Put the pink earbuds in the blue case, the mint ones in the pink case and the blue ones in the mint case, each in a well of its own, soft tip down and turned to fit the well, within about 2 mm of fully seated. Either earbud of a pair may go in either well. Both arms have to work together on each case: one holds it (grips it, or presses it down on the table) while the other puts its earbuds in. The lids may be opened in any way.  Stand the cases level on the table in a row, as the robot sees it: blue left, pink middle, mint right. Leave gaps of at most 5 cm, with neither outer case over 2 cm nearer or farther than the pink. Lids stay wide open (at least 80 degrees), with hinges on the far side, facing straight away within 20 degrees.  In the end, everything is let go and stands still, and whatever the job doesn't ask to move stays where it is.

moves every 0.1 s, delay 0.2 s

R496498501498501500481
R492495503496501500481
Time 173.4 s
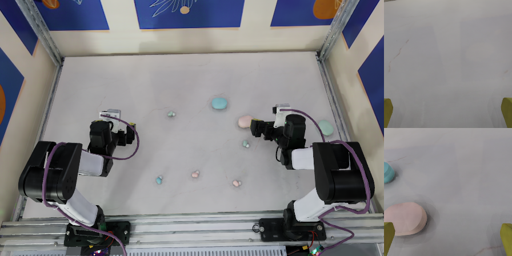C559 R565726394479549585597517515093 L427727393501546589599510494093

R487489504494503500490
R482479507493504500500
R481469505494506499500
R483468500492508498500
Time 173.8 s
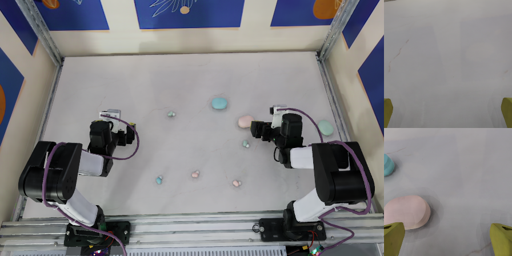C559 R561727394478555581597518514075 L427727393501546589599510494093

R483472496490509496500
R484475495489509495500
R482479503489510494500
R480482510489510494500
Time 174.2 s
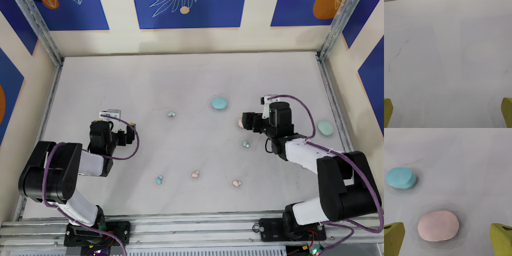C559 R552717395482560578598516511075 L427727393501546589599510494093

R478489519491510493500
R478501524491510493500
R484508519492509493500
R482508519494508493500
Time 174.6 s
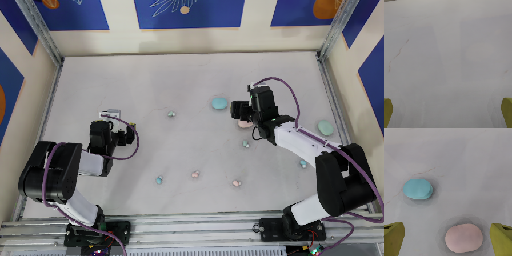C559 R542712401488566574599512505075 L427727393501546589599510494093

R478504521496507493500
R477502521498506494500
R475505520498506494500
R477507517498506493500
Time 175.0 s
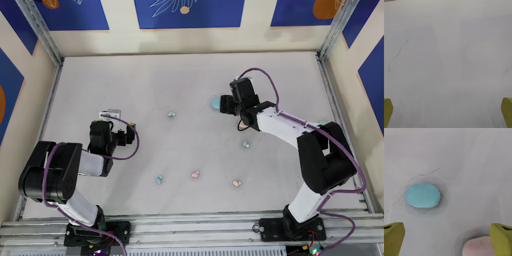C559 R534715408494571570600507501075 L427727393501546589599510494093

R481506514499506494500
R488510512499505495500
R495512510500505496500
R497513512500505496500
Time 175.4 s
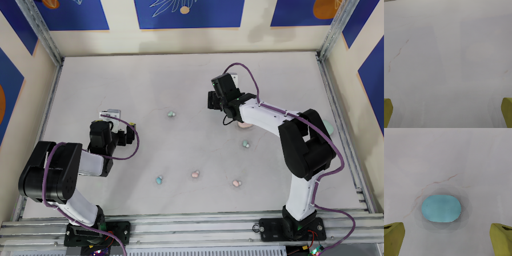C559 R526719413499572569600503499075 L427727393501546589599510494093

R496510511501504497500
R496505511502503498500
R497501511503502499500
R497500512504502499500
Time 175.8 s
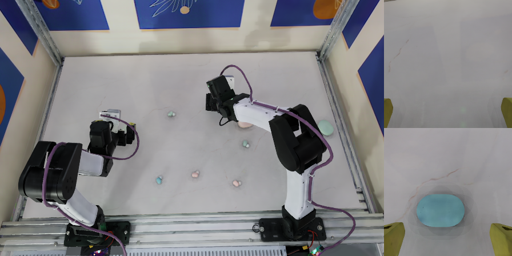C559 R526725414503575566600500497075 L427727393501546589599510494093

R497499513504502500500
R497500513504502500500
R498500514504502500500
R498498513505502500500
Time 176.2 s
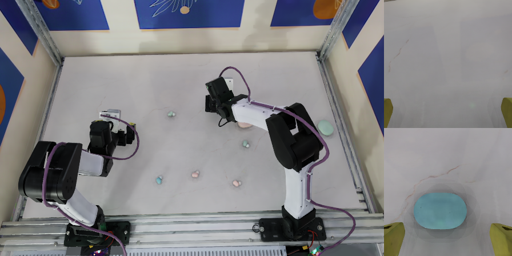C559 R525728415503575566600499497075 L427727393501546589599510494093

R498495512505502500500
R498493511505502500500
R500493510504502499500
R500494509503502499500
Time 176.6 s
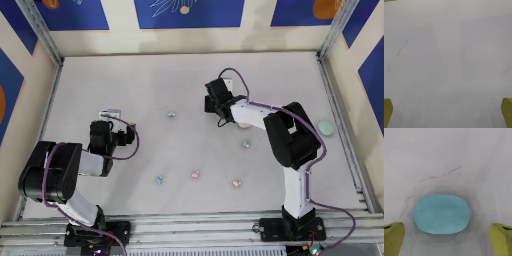C559 R525729416502574567600500497075 L427727393501546589599510494093

R501494509503502499500
R501495508503502499500
R501496505
R500498503
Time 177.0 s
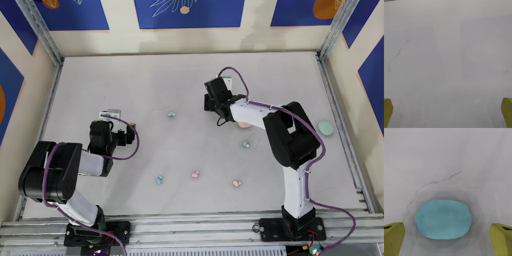C559 R525728417503573568600499496075 L427727393501546589599510494093

hold
hold
hold
hold
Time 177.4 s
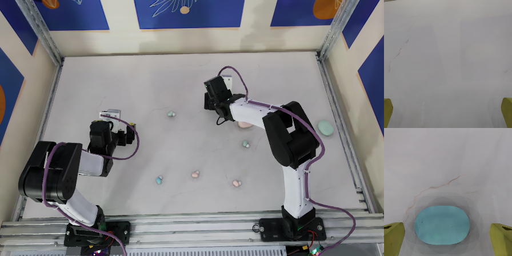C559 R525728418505572569600499495075 L427727393501546589599510494093

R498505501
R496509502500499500500
R495510502
R496510502
R496507503
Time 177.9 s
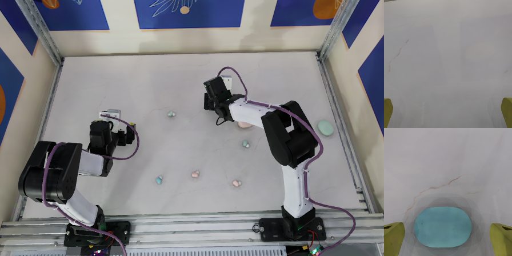C559 R525730419505573569600498495075 L427727393501546589599510494093

R496505503
R497506503
R498506504
R498506504
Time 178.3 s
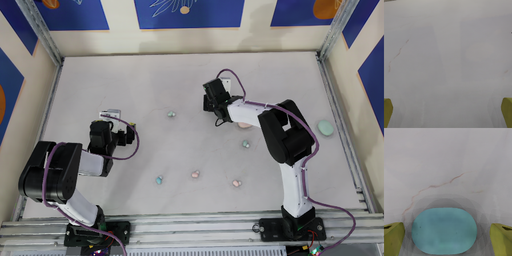C559 R524732420505572569600499495075 L427727393501546589599510494093

R499504503
R499501501
hold
hold
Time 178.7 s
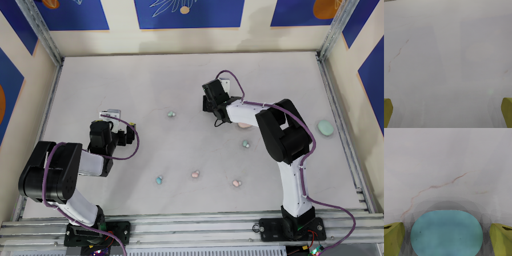C559 R524734420505572569600499495075 L427727393501546589599510494093

hold
R499500499499498500495
R499500499499498500495
R498500499499498500492
R498500499499499501492
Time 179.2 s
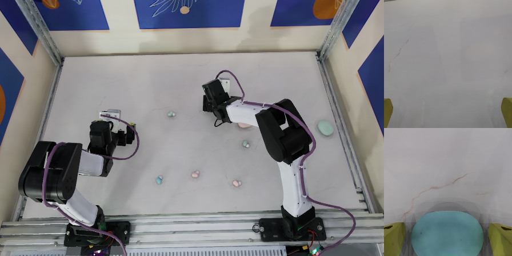C559 R524734420505572569600499495071 L427727393501546589599510494093

R498500499499499501492
R498500499499499501492
R498500499500499501492
R499500499500499500492
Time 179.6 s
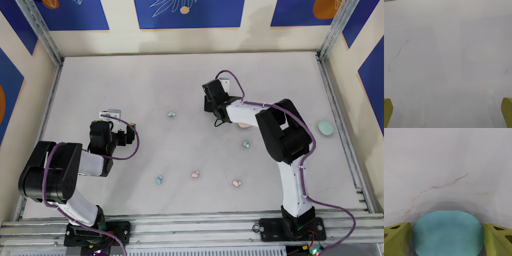C559 R523734420504572569600499496060 L427727393501546589599510494093

R500500499500500500495
R500500499500500500495
R500500499500500500506
hold
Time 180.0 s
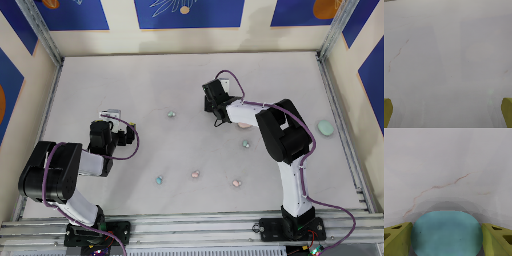C559 R523734420504572569600499496060 L427727393501546589599510494093

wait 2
R501486499 L500500500500500500482
R501472499 L500500500500500500482
R500464495500496500500 L513495501501507498491
R499456491501491501500 L526490502502513495500
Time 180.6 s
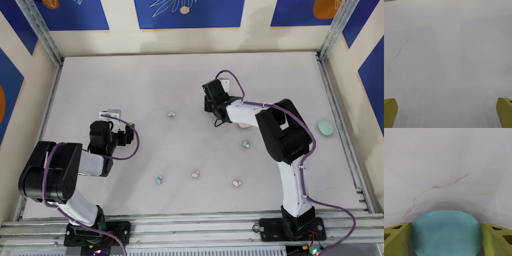C559 R523734420504573568600499496060 L427727393501546589599510494076

R498457485502484501500 L537484502504520493500
R498466479501479500500 L546478502505524492500
R500482473499476498500 L549471500507526492500
R499490473499474498500 L551466500508527492500
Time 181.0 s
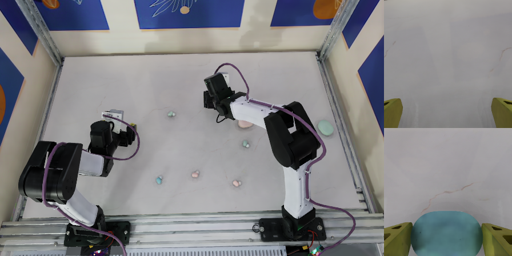C559 R521722417493572570600501509060 L434727392514546588598505482076

R496489474500473499500 L551464497508528492500
R494484475502472501500 L550465494508528492500
R492479477503472502500 L549466490508529492500
R492479477504471503500 L548466486508529492500
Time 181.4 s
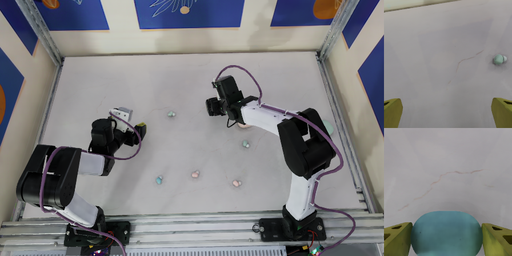C559 R522722409479575562594500533060 L447720392537539584592498460076

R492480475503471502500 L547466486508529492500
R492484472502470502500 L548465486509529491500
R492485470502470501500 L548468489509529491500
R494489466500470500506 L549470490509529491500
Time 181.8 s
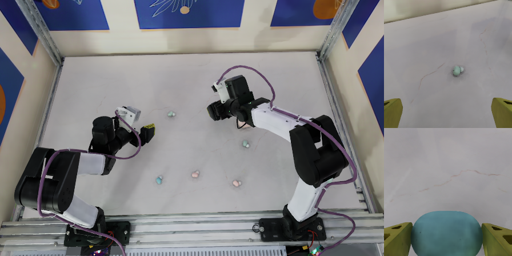C559 R520716403461573557583500556057 L459714388559532574579494439076

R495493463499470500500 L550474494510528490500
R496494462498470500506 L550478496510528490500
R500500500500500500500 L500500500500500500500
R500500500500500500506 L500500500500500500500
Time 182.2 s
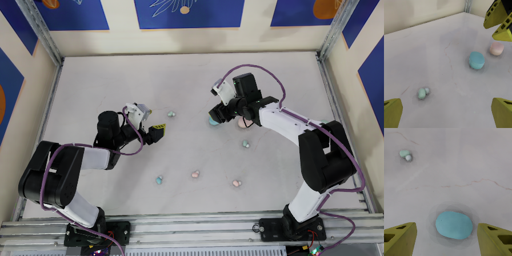C559 R518713397447571546564499577052 L472710386578524557561491421076

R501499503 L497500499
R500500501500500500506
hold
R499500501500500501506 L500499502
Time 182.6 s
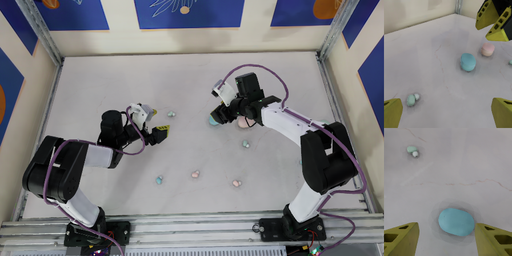C559 R519712397447571546564499577048 L473710386579524557560491421076

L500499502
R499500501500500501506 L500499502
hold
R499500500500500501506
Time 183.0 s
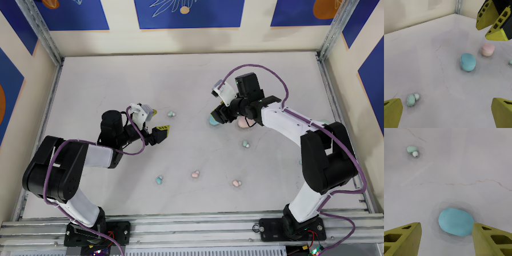C559 R519712397447571546564499577044 L473710386579524557560491421076

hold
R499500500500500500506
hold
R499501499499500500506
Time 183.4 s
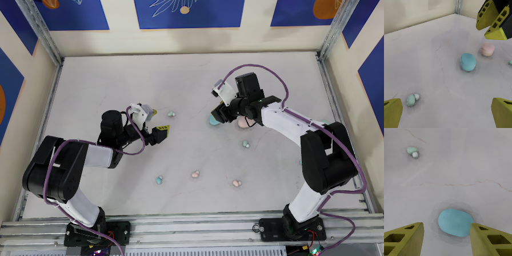C559 R519712398447571546564498577040 L473710386579524557560491421076

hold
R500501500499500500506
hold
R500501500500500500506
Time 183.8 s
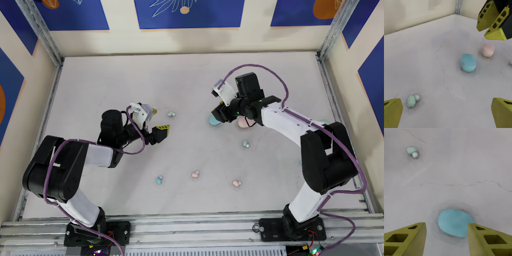C559 R519712398447571546564498577035 L473710386579524557560491421076

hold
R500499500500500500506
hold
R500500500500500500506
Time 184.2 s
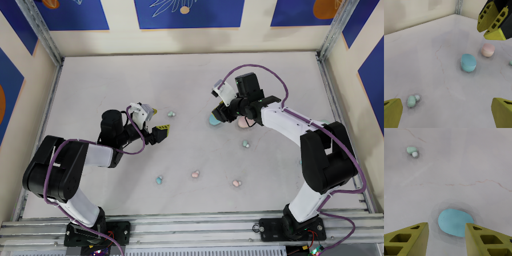C559 R519713398447571546564499577031 L473710386579524557560492421076

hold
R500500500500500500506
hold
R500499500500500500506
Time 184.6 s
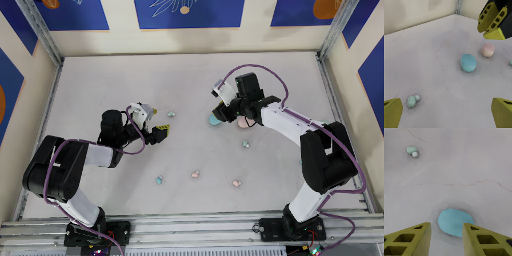C559 R519713398447571546564499577027 L473710386579524557560491421076

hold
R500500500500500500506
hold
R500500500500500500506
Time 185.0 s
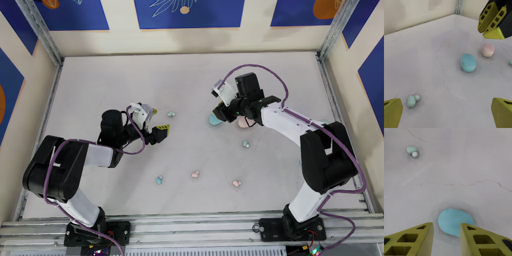C559 R519713398447571546564499577022 L473710386579524557560491421076

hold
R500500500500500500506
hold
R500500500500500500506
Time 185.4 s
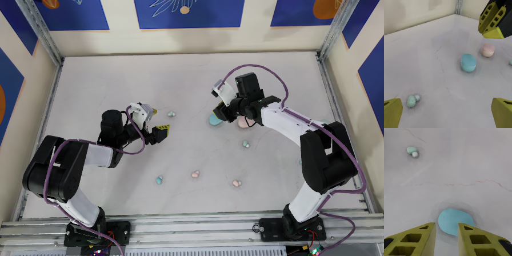C559 R519713398447571546564499577018 L473710386579524557560491421076

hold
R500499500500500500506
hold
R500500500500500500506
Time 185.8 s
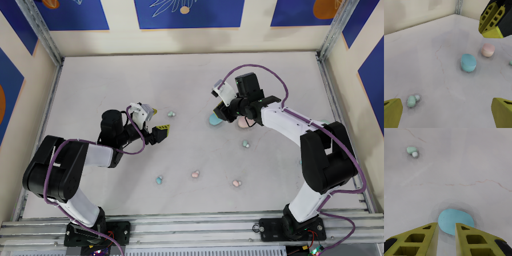C559 R519713398447571546564499577014 L473710386579524557560491421076

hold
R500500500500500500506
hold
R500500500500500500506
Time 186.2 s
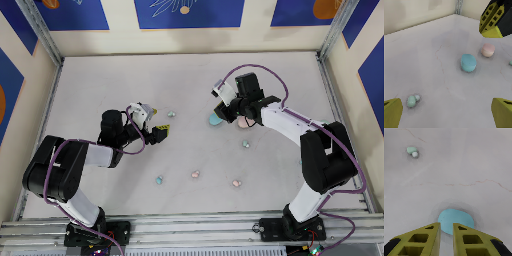C559 R519713398447571546564499577010 L473710386579524557560491421076

hold
R500500500500500500506
hold
R500500500500500500506
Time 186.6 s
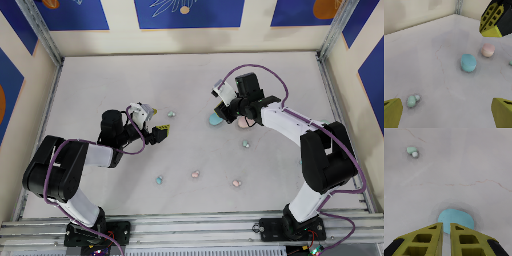C559 R519713398447571546564499577005 L473710386579524557560491421076

hold
R500499500500500500506
hold
R500500500500500500506
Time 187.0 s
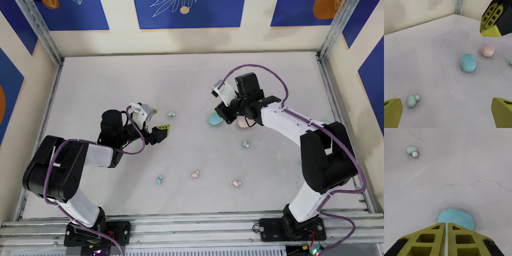C559 R519713398447571546564499577001 L473710386579524557560491421076

hold
hold
R503505500499506500540
R506511500498512500540
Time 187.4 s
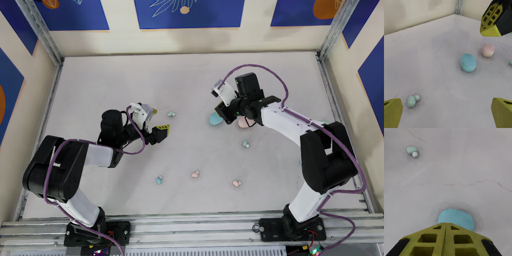C559 R519713398447571546564499577000 L473710386579524557560491421076

R510518501498518500540
R512525500498522500535
R509528502499518500525
R505523506500514500508
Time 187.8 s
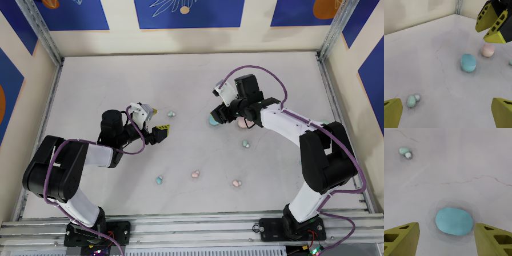C559 R520716398452572549573502569066 L473710386579524557560491421076

R502520509502510500500
R501520506501508499500
R502518503501506498500
R502516501501504498500
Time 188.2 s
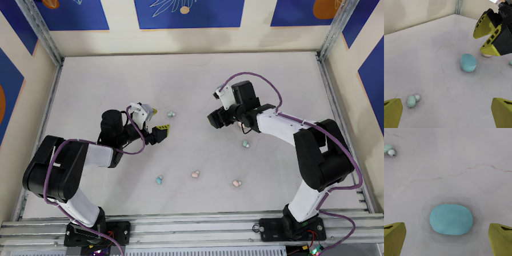C559 R521721400456572554579503561073 L473710386579524557560491421076

R502516501501503498500
R501517500500503498500
R501519500500503498500
R501518499500502498500
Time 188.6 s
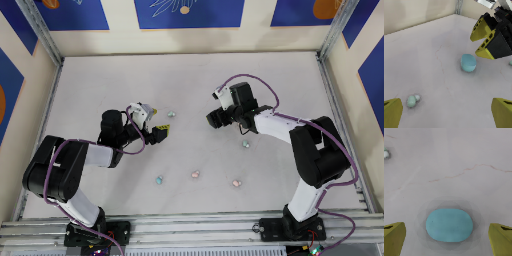C559 R520723401457571555580503560073 L473710386579524557560491421076

R502514498500502498500
R503512497500502498500
R503510496500502498500
R503510496500502498500
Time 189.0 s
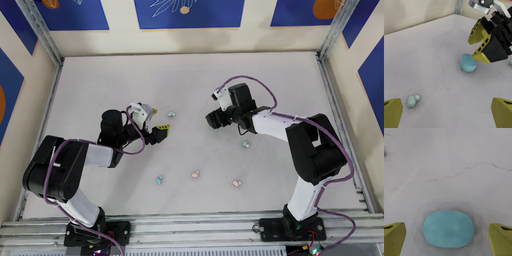C559 R520725402457571555580503560073 L473710386579524557560491421076

R503511496500502498500
R503511496500502498500
R503510496
R502505498
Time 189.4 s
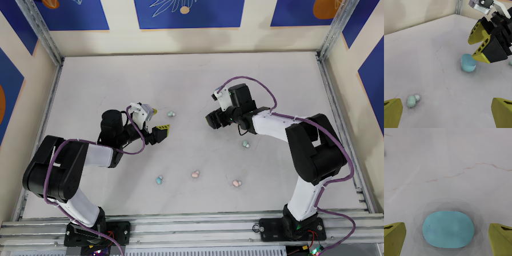C559 R520726401457572555581502559073 L473710386579524557560491421076

hold
hold
hold
hold
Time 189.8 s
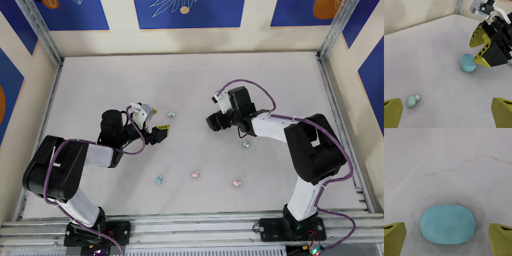C559 R520727401459572556581501558073 L473710386579524557560491421076

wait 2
R499505501
R498509502
R498509502
R498509502499500499500
R497507503
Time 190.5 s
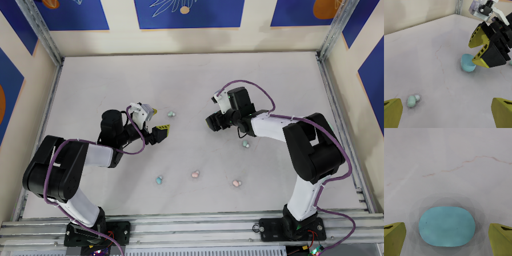C559 R520730401459572556581501558073 L473710386579524557560491421076

R497507504
R497506505
R497505506
R497504507502501501500
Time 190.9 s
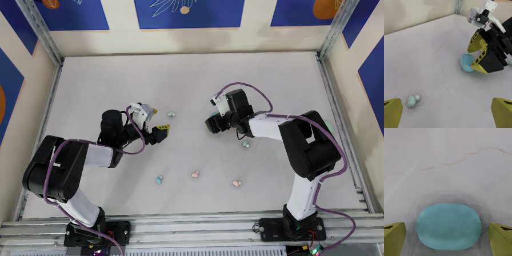C559 R520733401460574554581501558073 L473710386579524557560491421076

R497502506
R498500505
R498498503
R499499503
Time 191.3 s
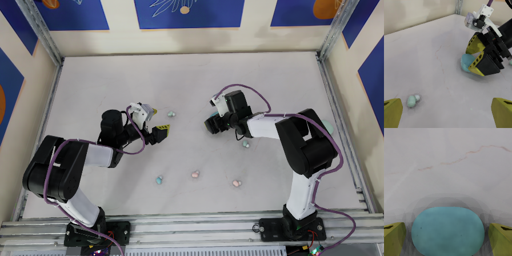C559 R519734402460573555582501558073 L473710386579524557560491421076

R499499502
hold
hold
hold
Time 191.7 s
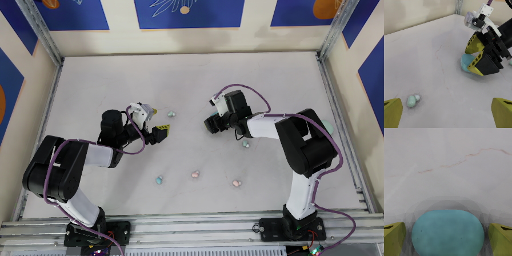C559 R519735402460573556582501558073 L473710386579524557560491421076

hold
R500499502
R499498501
R499498502
R500498502
R499498501500500500495
R499498501500500500495
R499498501500500500492
R499498501500500500492
R499498501500500500492
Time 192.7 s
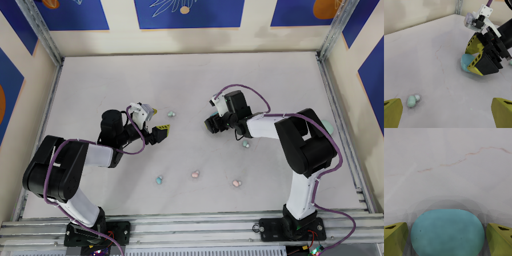C559 R519735402460573556582501558067 L473710386579524557560491421076

R500498501500500500492
R500499500500500500492
R500500500500500500492
R500500500500500500495
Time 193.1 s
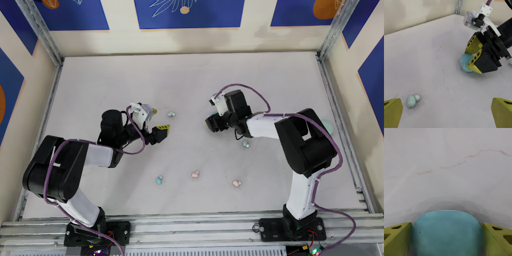C559 R519734403460572556582501558060 L473710386579524557560491421076

R500500500500500500506
hold
hold
hold
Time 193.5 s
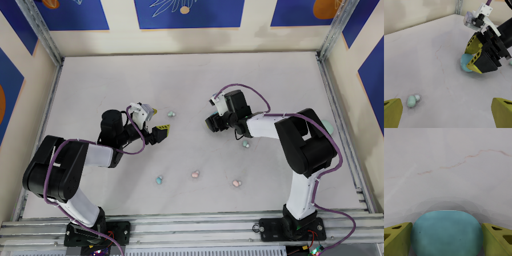C559 R519734403460572556582501558060 L473710386579524557560491421076

hold
R500486500
R500472499
R500462493500494500500 L508498499501504498500
R500454486501489500500 L516496499502509496500
R499456479501481501500 L526494498504514494500
R498464474501475501500 L535489495506519492500
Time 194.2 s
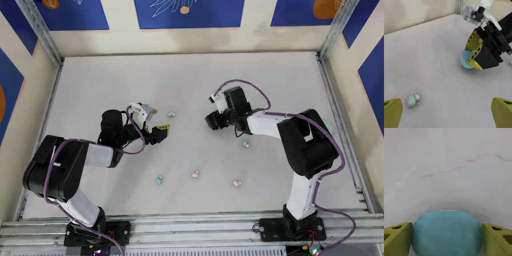C559 R519728402459573555581501559060 L473711387579524556559491420076

R498474469500471500500 L539487490508522490500
R500479467499470500500 L539486487509523490500
R499477466500469501500 L537488484509524490500
R497473466501468502500 L535489481509524490500
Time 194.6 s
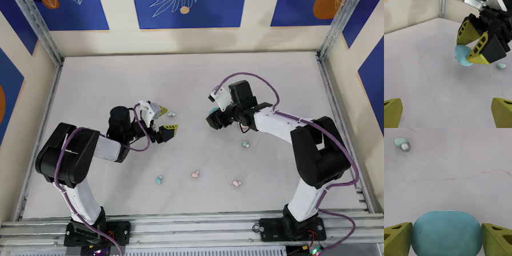C559 R518721396449574544566501575060 L483712387589517542544490411076

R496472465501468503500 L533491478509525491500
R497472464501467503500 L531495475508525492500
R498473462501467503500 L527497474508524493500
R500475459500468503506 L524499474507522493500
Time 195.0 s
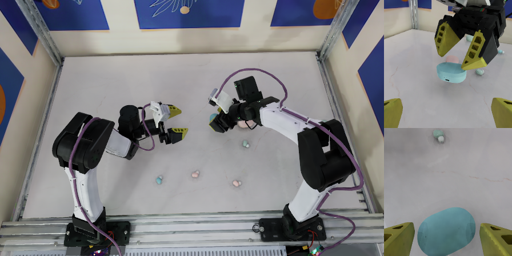C559 R516715389438574528543501590056 L494712383597508523524493403076

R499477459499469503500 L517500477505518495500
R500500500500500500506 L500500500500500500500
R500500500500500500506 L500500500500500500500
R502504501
